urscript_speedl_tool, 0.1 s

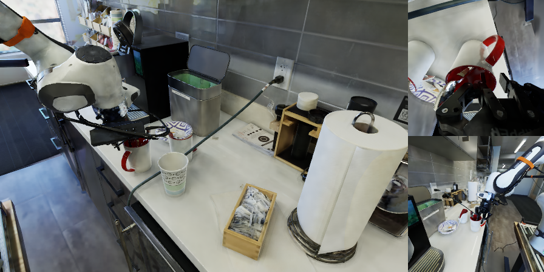R -255 456 651, -5 94 34, -96 5 -28, 34. Camera 555, 0 54 84, 100 -1 0

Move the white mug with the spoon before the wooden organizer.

speedl(in_tool([-0.004, 0.001, 0.000, 0.00, 0.00, 0.00]), a=5)
rq_move(255)
